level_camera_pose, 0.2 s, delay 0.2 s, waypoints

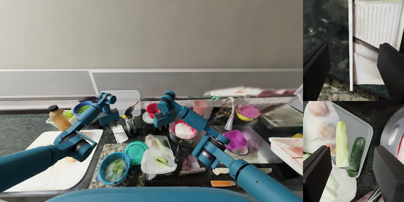R 90 572 483, -2 99 16, 90 -5 43, 38. L -313 668 569, 1 100 1, 85 -1 53, 43. Base. Camera 763, 1 58 81, 100 -1 0
R522643371498599516590495543038 L422667392501600501585499553043 B500500500

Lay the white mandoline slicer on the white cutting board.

R523643371498599516591495542038 L421685391500600500585500553043 B499500500
